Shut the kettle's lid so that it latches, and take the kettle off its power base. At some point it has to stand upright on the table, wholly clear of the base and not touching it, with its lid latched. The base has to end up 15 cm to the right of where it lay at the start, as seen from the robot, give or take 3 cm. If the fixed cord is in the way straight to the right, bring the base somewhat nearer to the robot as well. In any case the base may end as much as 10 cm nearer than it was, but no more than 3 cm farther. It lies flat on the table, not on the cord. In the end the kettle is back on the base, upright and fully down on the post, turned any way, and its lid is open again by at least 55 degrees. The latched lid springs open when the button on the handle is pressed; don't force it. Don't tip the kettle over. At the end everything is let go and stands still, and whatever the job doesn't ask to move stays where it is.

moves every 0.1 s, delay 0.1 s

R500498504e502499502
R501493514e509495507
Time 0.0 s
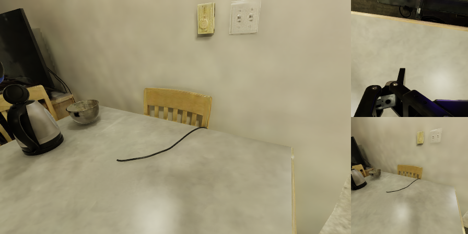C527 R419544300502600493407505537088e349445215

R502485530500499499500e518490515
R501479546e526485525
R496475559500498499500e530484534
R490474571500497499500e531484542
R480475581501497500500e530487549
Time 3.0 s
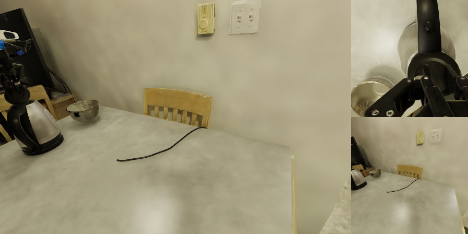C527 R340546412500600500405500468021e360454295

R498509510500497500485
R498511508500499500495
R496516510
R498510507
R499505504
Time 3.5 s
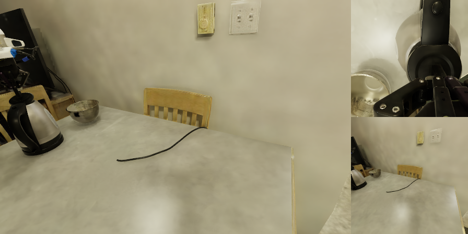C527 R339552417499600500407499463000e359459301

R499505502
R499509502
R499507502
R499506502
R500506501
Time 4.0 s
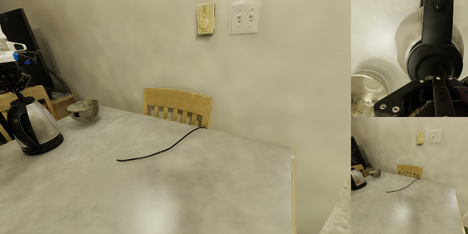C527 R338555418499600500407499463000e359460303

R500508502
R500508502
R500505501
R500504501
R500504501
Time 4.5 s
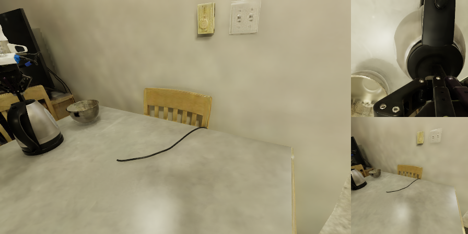C527 R338556418499600500407499463000e359459302

R500504501
R500504501
R500504501
R500504501
R500504500
R500504500
R500504500
R500504500
R500504500
R500504500
R504495490500500500540
R509487480500500500540
R514476467500499500540
R514470465500499500540
R511476469500500501540
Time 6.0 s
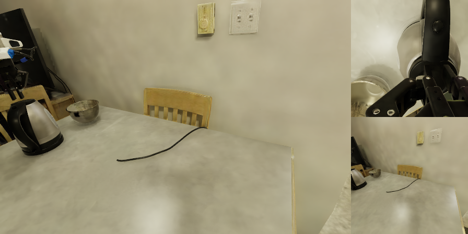C527 R343548407500600500407500462031e361453294

R509483475500500501534
R505492488500500501525
R501497496500500500515
R498501501500500500506
hold
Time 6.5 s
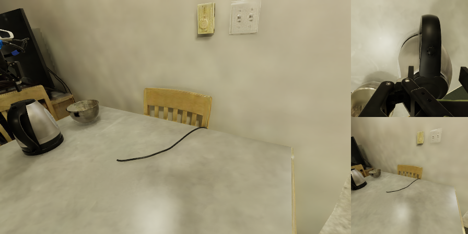C527 R345544401500600500407500462065e362447286

R500498501
R500498501
hold
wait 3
R500513500
R501525500
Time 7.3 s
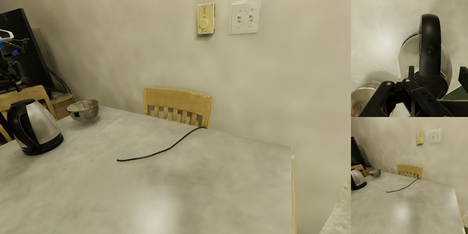C527 R345544401500600500407500462065e362448286

R501535501
R501533501
R500530500
R500530500
R500519501
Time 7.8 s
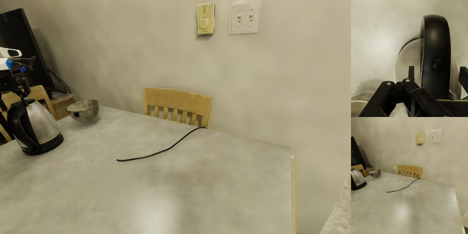C527 R345560401500600500407499462065e362450291

R501516501
R501515500
R500516500
R500508502501500500460
R500498501501500500460
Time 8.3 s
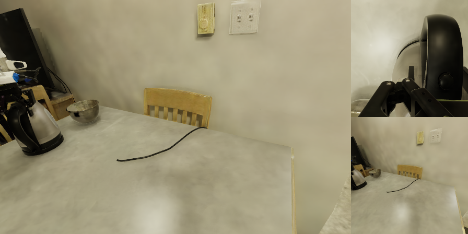C527 R345569401500600500407500462063e362453294

R500497500500500500460
R500500499500500500460
R500501500500500500460
R500501500500500500461
R500495500500500500461
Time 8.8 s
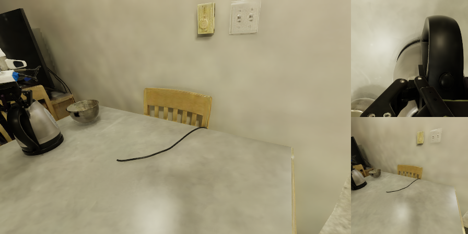C527 R345568401500600500407500462039e362452294

R500489500500500500461
R500480500
R500473501
R500480501
R499492500
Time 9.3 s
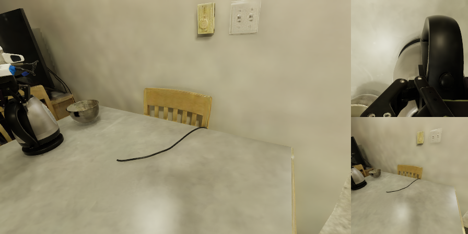C527 R345562401500600500407500462039e362451292

R499498500
R499495502
R500495501
R500497499
hold
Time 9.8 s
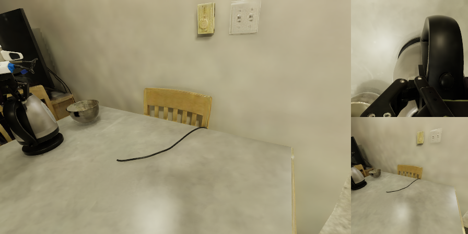C527 R345561401500600500407500462039e362451291

hold
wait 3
R510500501
R520500502
R531500503
R533500503
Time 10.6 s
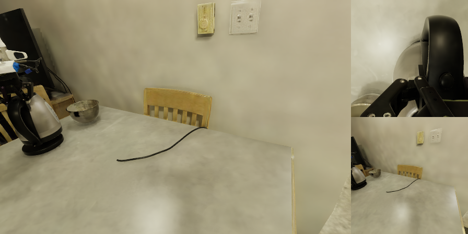C527 R351561402500600500407500462039e363451291

R532500503
R532500504
R532500504
R532500505
R532501505
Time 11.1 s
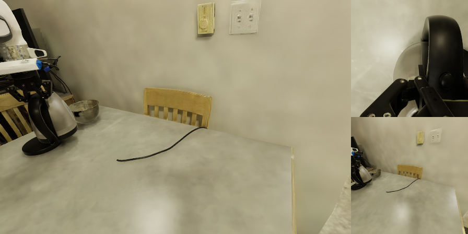C527 R369561403500600500407500462039e368451291

R533501505
R533501505
R532501505
R532501505
R532501505
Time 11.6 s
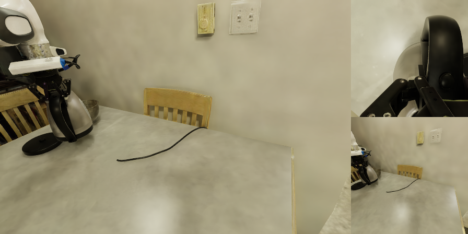C527 R388561405500600500407500462039e373453294

R533500505
R533500506
R532501505
R533501505
R531506505
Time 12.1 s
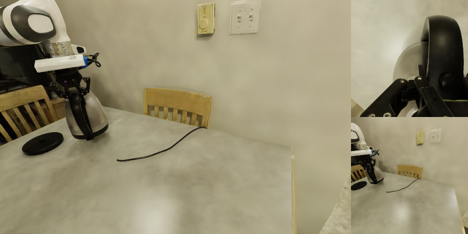C527 R405561406500600500407500462039e377455296

R528510505
R516509504
R508512503
R503513503
R505517502
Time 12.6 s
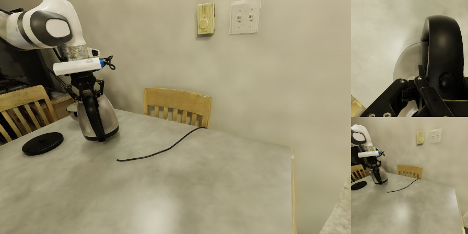C527 R415565407500600500407500462039e381459299

R506515502
R504508501
R501506501
R500507501
R500509501
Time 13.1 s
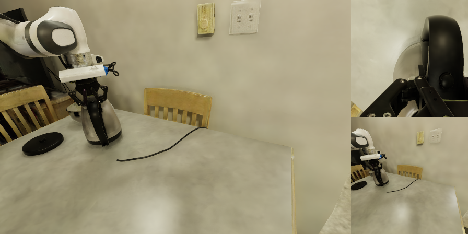C527 R416571407500600500407500462039e382461301

R500509501
R500508501
R500506501
R500503501
R500502501
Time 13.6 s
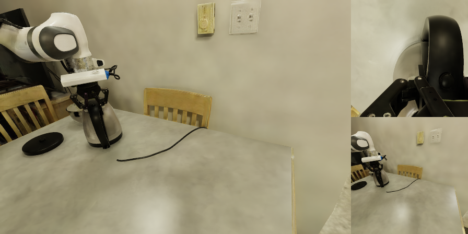C527 R417574407500600500407500462039e382462302

R500502501
R500502501
R500502501
R500502500
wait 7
R499501500500500500519
R499500500500500500519
R499491500500500500519
R500481500500500500512
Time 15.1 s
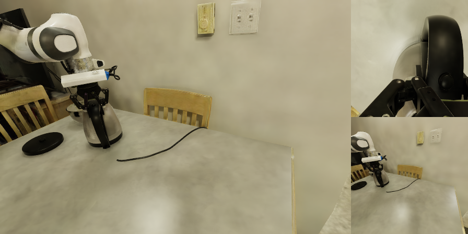C527 R416574408500600500407500462055e382461302

R500462499
R500452497
R488462499
R476479500
R467495502500500500493
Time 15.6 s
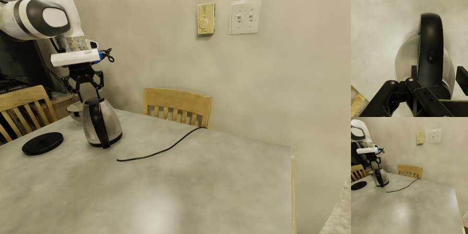C527 R413558408499600500407500462058e380457298

R469497501500500500493
R472498499500500500495
R470500500
R470504501
R471505501
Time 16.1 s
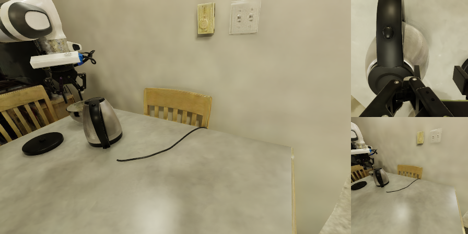C527 R395559410499600500408499462051e375456298

R473509500
R473512501
R474515502
R476515502
R476515502
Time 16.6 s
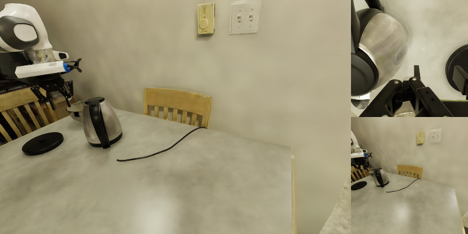C527 R379567412499600500408499462051e371458300

R476515502
R475515502
R475515502
R475515502
R475515503
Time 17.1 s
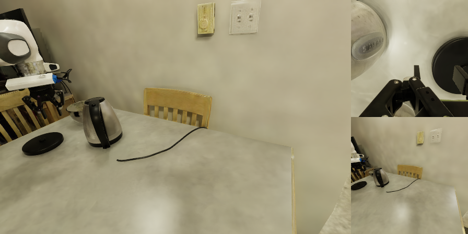C527 R366576413499600500408499462051e367461304

R476515503
R476514503
R475515503
R476514504
R487507503
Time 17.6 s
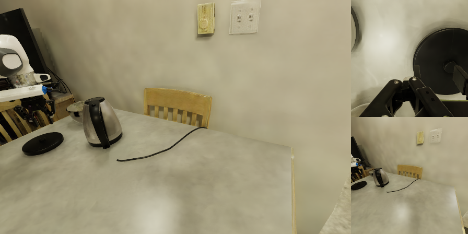C527 R350586414499600500408499462051e362466308

R490505502
R490504502
R485508502
R490505502
R495502502
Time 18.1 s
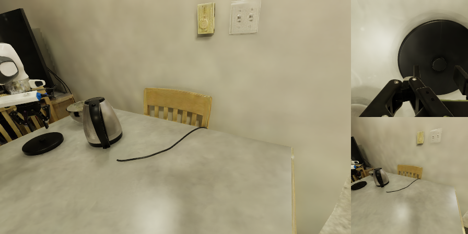C527 R344591415499600500408499462051e360469310

R495500502
R493502502
R494502501
R497501501
R497500501
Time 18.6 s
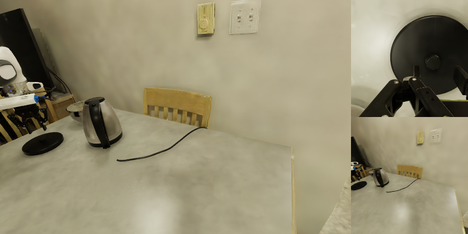C527 R341593415499600500408499462051e358471312

R496500502
R498499502
R500498501
R502497501
R502496501
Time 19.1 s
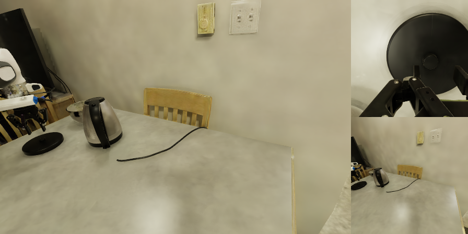C527 R339594415499600500407499462051e358471312

R502497500
R501497500
R501497499
R500498500
hold
hold
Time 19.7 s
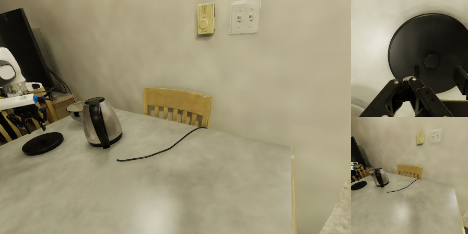C527 R339593415499600500407500462051e358471312

hold
R501513500
R501523500
R500522501
R499515502
R500510501
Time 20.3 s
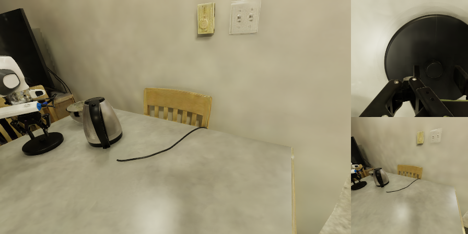C527 R340601415499600500407499462051e358475315

R500513501
R500512502
R500504502500500500460
R500499502500500500460
R500499501500500500460
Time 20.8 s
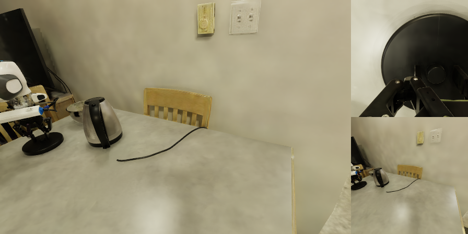C527 R340605415499600500407499462043e358477316

R500500500500500500462
R500500500500500500472
R500500500500500500474
R500492500500500500474
R500485500500500500474
R500486500
